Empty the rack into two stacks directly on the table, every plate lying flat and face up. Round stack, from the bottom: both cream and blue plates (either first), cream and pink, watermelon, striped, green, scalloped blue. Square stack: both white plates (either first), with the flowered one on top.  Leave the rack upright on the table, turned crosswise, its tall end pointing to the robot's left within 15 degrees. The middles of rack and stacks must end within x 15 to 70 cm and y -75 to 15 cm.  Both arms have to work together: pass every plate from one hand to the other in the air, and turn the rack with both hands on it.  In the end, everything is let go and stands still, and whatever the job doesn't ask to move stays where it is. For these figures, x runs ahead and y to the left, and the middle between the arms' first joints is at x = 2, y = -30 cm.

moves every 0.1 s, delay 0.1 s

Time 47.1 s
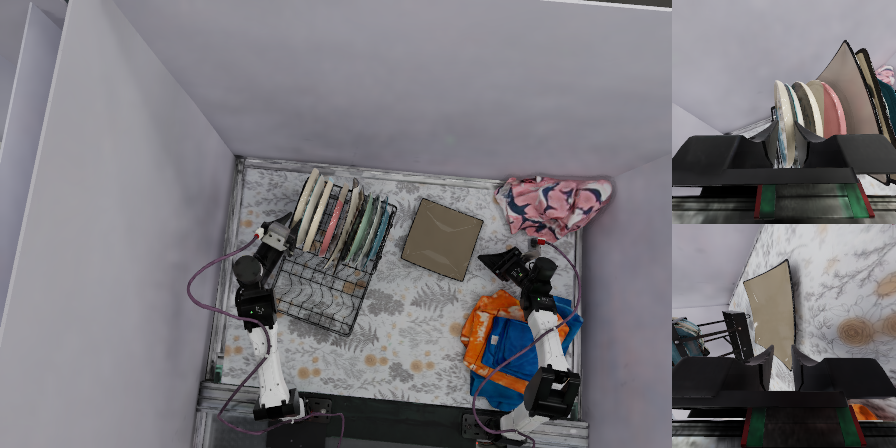C582 R611868277454557568556578472026 L472785296548512587588497452025

L498518512495499501500
L497519514495499501500
L496520515495499500500
L496520515495499500500
L496521513495499500500
L496521513495499500500
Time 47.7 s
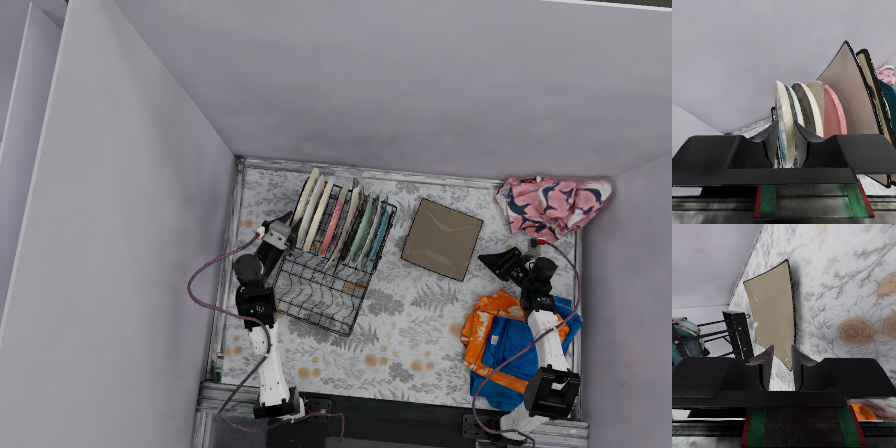C582 R611868277454557568556578472026 L472785297548513587587497452025

L496521513495499500500
L495521513495499500500
L495521513495499500500
L495521512496499500500
L495521511496498500500
